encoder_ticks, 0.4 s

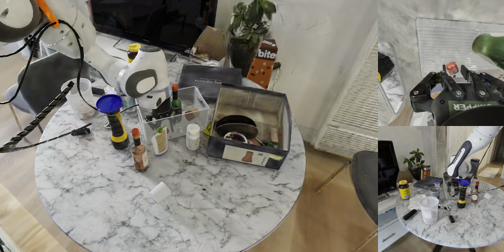R joints 27 53 -25 -97 23 146 113, 653 16 19, 0 -12 -99, 86 -51 6, 44. Camera 133 -467 742, 58 41 -70, 60 -80 2
2354,2650,1761,941,2307,3708,3331,44

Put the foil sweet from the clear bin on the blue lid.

2357,2646,1759,936,2306,3702,3334,44
